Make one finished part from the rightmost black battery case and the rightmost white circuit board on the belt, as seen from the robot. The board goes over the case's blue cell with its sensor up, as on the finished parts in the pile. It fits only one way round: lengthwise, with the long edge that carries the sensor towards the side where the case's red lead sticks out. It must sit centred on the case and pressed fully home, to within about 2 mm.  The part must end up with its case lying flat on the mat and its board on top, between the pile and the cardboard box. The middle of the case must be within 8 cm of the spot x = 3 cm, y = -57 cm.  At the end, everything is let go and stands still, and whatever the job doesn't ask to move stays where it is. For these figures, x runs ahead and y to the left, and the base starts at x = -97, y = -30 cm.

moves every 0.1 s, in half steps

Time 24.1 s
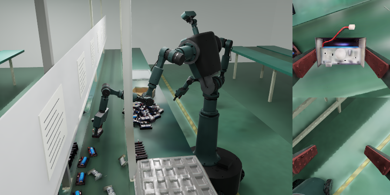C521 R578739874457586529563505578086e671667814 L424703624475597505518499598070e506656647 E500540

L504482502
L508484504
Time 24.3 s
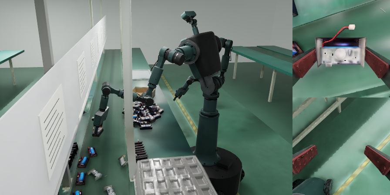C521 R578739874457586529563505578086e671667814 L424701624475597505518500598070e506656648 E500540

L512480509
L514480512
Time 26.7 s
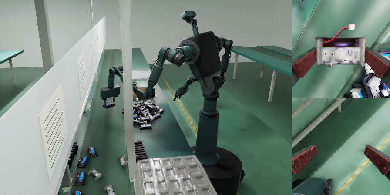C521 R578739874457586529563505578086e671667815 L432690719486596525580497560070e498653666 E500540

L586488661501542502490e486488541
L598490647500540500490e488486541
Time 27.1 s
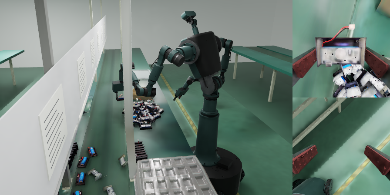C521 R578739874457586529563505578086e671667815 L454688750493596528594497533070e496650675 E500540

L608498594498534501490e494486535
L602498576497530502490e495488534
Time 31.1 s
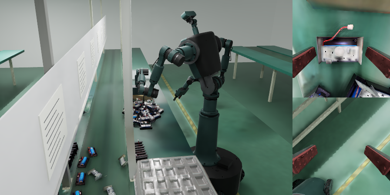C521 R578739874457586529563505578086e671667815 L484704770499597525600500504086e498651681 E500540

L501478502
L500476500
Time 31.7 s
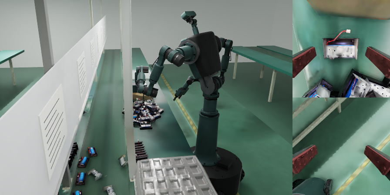C521 R578739874457586529563505578086e671667815 L483700770499597526600500504086e497650682 E500540

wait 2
L500470500e493492508
L500410500e480476520
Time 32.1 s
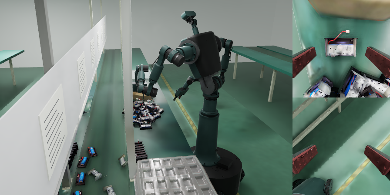C521 R578739874457586529563505578086e671667815 L483694770499597525600500504086e496648683 E500540

L500400500e478472524
L498452501e490486513
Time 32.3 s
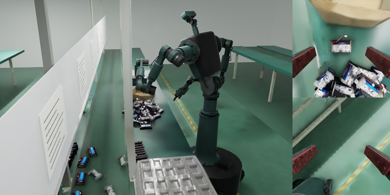C521 R578739874457586529563505578086e671667815 L483685770499597526600500504086e494646685 E500540

L500492500
hold
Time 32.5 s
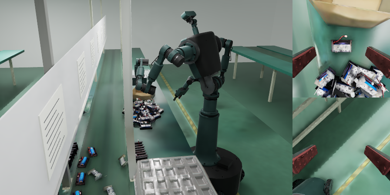C521 R578739874457586529563505578086e671667815 L483684770499597526600500504086e494645686 E500540

hold
hold
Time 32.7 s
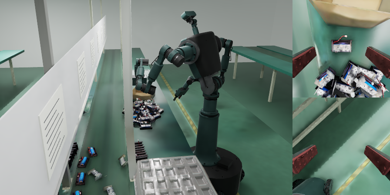C521 R578739874457586529563505578086e671667815 L483684770499597526600500504086e494645686 E500540

hold
hold
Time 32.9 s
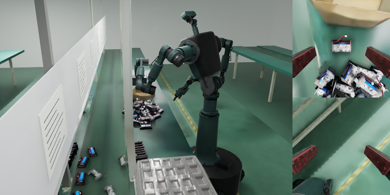C521 R578739874457586529563505578086e671667815 L483684770499597526600500504086e494645686 E500540

hold
hold
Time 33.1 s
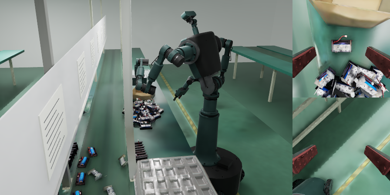C521 R578739874457586529563505578086e671667815 L483684770499597526600500504086e494645686 E500540

hold
hold
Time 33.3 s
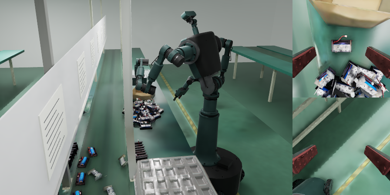C521 R578739874457586529563505578086e671667815 L483684770499597526600500504086e494645686 E500540

hold
hold
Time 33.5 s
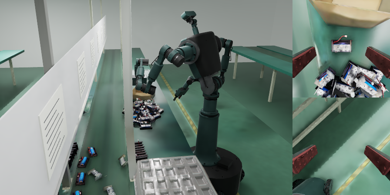C521 R578739874457586529563505578086e671667815 L483684770499597526600500504086e494645686 E500540

done
